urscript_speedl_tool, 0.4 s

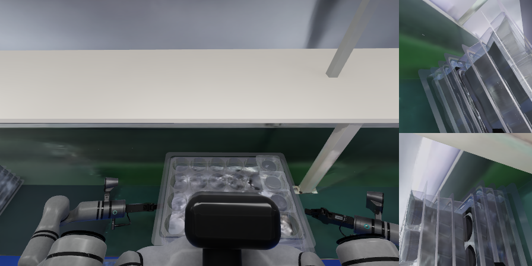R 391 727 286, -76 45 46, 48 88 -6, 0. L -140 701 301, 89 39 23, 45 -80 -40, 0. Camera 838, -1 72 69, 100 1 0

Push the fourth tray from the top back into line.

speedl(in_tool([-0.010, 0.009, 0.015, 0.00, -0.02, 0.00]), a=5) # right
rq_move(255) # right
speedl(in_tool([-0.002, 0.000, 0.010, -0.01, 0.00, 0.08]), a=5) # left
rq_move(255) # left
